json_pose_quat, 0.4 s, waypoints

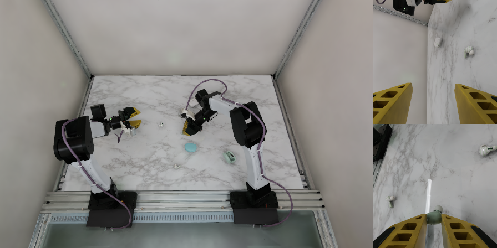R 314 -6 63, -33 70 -64, 91 6 -41, 19. L 376 217 105, 42 -88 -21, -36 6 -93, 52. Camera -167 -6 951, 51 -1 -86, -1 -100 1
{"right": {"position": [0.314, -0.006, 0.063], "rotation": [0.408, -0.676, -0.602, -0.119], "gripper": 0.019}, "left": {"position": [0.376, 0.217, 0.105], "rotation": [0.044, -0.283, 0.726, -0.625], "gripper": 0.052}}

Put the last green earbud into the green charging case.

{"right": {"position": [0.296, -0.072, 0.103], "rotation": [0.355, -0.793, -0.496, -0.016], "gripper": 0.015}, "left": {"rotation": [0.043, -0.278, 0.728, -0.625], "gripper": 0.051}}
